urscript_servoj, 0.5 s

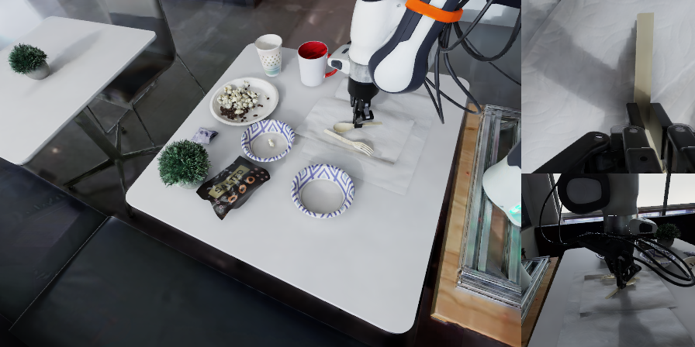R joints -20 11 6 -158 -4 169 -39, 375 -88 27, 1 -1 -100, -50 86 -1, 12. Camera 273 516 669, 36 -45 -82, -89 -43 -15
servoj([-0.3477, 0.1850, 0.0991, -2.7556, -0.0778, 2.9454, -0.6850])
rq_move(219)

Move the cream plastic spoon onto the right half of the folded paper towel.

servoj([-0.3703, 0.1035, 0.1318, -2.7665, -0.0341, 2.8659, -0.7175])
rq_move(255)
